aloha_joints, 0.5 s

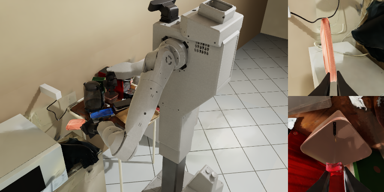R joints -37 -17 54 65 76 9 75, 672 -106 108, 28 -24 -93, 64 76 0, 20. L joints -29 59 -18 -110 -32 29 -10, 441 385 176, 91 4 -41, -41 -2 -91, 10. Torso joints -157. Base. Head -12 65. Camera -685 1224 1337, 50 -65 -56, -79 -61 0
[-0.499, 1.024, -0.314, -1.923, -0.555, 0.499, -0.177, 0.11, -0.638, -0.299, 0.934, 1.136, 1.320, 0.158, 1.305, 0.23, -0.157, 0.000, 0.000, 0.000, -0.206, 1.128]

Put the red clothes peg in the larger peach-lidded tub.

[-0.499, 1.024, -0.314, -1.923, -0.555, 0.499, -0.177, 0.00, -0.643, -0.279, 0.948, 1.055, 1.336, 0.159, 1.231, 0.00, -0.157, 0.000, 0.000, 0.000, -0.206, 1.127]
